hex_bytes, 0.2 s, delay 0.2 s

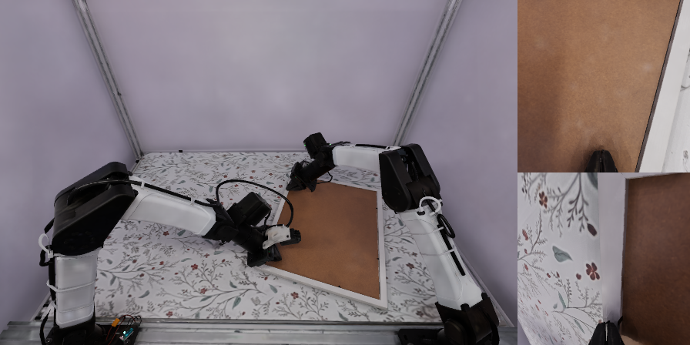R 100 621 668, -60 77 20, 73 63 -26, 0. L 41 623 383, 62 78 2, 0 2 -100, 0. Camera 650, -1 63 77, 100 2 0

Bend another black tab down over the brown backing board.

800808808800800800FFF7FA7F67FC800800800FFF
